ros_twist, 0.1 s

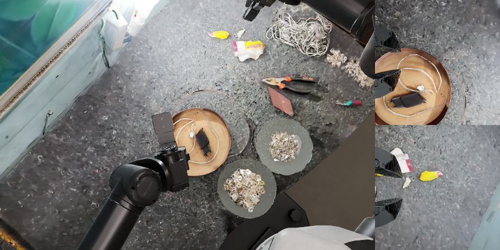R 535 -528 124, 19 11 -97, 50 -87 0, 36. L 405 -49 100, 23 -15 -96, -56 -83 0, 30. Camera 303 -12 1103, 12 -13 -98, -73 -69 0

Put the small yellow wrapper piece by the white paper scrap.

right_twist: {linear: {x: 0.000, y: 0.000, z: 0.000}, angular: {x: 0.00, y: 0.00, z: 0.00}}
right_gripper: {position: 0.037}
left_twist: {linear: {x: 0.063, y: 0.171, z: 0.059}, angular: {x: -0.06, y: -0.06, z: 0.20}}
left_gripper: {position: 0.045}
